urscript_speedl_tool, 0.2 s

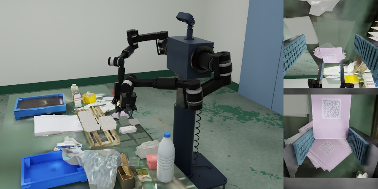R -155 804 1859, -5 98 -19, -93 -12 -36, 53. L -112 780 1734, -15 87 46, -95 -1 -30, 73. Camera 866, 0 34 94, 100 0 0

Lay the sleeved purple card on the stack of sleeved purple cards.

speedl(in_tool([0.000, 0.000, 0.000, 0.00, 0.00, 0.00]), a=5) # right
rq_move(112) # right
speedl(in_tool([0.035, 0.015, 0.037, 0.19, -0.24, 0.40]), a=5) # left
rq_move(30) # left
